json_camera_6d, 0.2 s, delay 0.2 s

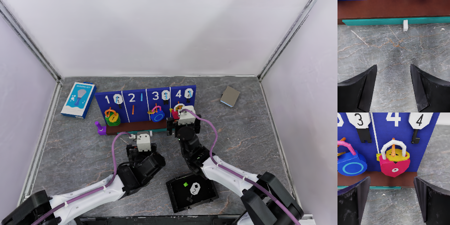R 51 31 823, -12 -72 69, 99 -11 7, 81. L -105 167 811, -8 -46 89, 100 -7 6, 60. Camera 877, 1 -47 -88
{"right": {"position": [0.051, 0.031, 0.823], "rotation": [-0.024, -0.690, -0.723, 0.992, -0.105, 0.067], "gripper": 0.081}, "left": {"position": [-0.105, 0.167, 0.811], "rotation": [-0.037, -0.887, -0.460, 0.996, -0.071, 0.058], "gripper": 0.060}}

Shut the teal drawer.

{"right": {"position": [0.063, 0.060, 0.813], "rotation": [-0.021, -0.704, -0.710, 0.997, -0.063, 0.033], "gripper": 0.080}, "left": {"position": [-0.105, 0.167, 0.811], "rotation": [-0.036, -0.887, -0.460, 0.996, -0.071, 0.058], "gripper": 0.060}}
